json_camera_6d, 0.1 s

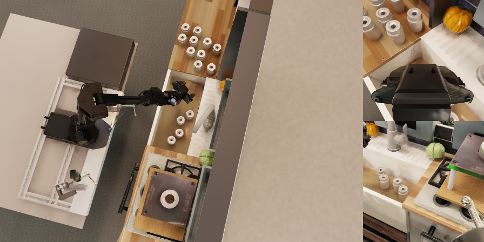R 22 -115 1239, 50 -25 83, 61 78 -13, 47. Camera 1241, 0 -21 -98
{"arm": {"position": [0.022, -0.115, 1.239], "rotation": [0.615, -0.572, -0.542, 0.609, 0.782, -0.133], "gripper": 0.047}}

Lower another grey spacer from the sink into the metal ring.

{"arm": {"position": [0.011, -0.051, 1.244], "rotation": [0.651, -0.532, -0.542, 0.574, 0.812, -0.107], "gripper": 0.048}}
